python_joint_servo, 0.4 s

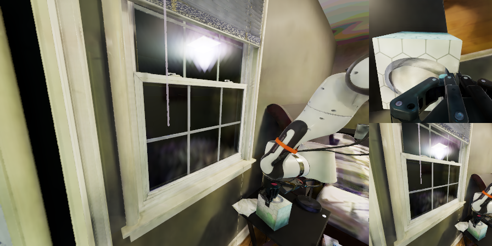R joints -36 3 3 -158 4 161 -14, 320 -213 152, -1 2 -100, 40 92 2, 7. Camera 217 514 706, 70 -69 -20, -70 -71 0
arm.servo_j([-0.622, 0.049, 0.044, -2.760, 0.078, 2.802, -0.248])
arm.gripper.move(0.007)

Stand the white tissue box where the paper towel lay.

arm.servo_j([-0.592, 0.047, 0.058, -2.853, 0.046, 2.911, -0.236])
arm.gripper.move(0.000)
